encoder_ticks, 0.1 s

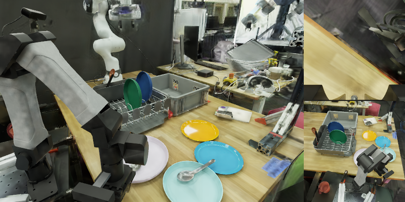R joints -46 98 46 -38 6 96, 198 -166 26, -8 -6 -100, -61 79 0, 36. Camera 75 -520 487, 52 74 -42, 81 -58 -4
1524,3165,2569,1612,2113,3144,36

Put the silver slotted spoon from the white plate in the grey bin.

1525,3165,2569,1616,2114,3147,36
